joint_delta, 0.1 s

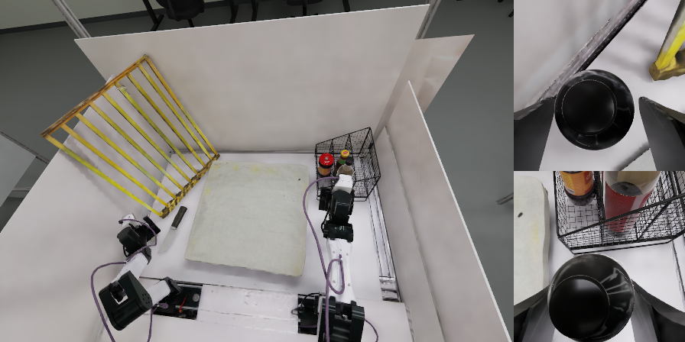R joints -7 74 53 -7 -1 0, 387 -344 193, 85 -9 -52, -11 -99 0, 65. L joints 40 70 22 20 0 0, 253 517 71, 67 56 -49, 64 -77 0, 88. Camera -12 -196 1064, 51 17 -84, 9 -99 -14

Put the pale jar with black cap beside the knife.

R500500500500500500459 L499462499424499500501
